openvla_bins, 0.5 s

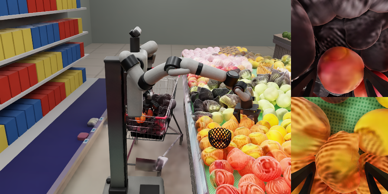R 514 126 1379, 19 90 40, 83 8 -55, 75. L 32 126 2364, 7 88 48, -70 38 -60, 69. Base. Camera 628, 0 -94 -34

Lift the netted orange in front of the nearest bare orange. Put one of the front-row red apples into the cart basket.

128 128 128 128 128 128 210 125 129 128 128 128 128 169 128 128 128
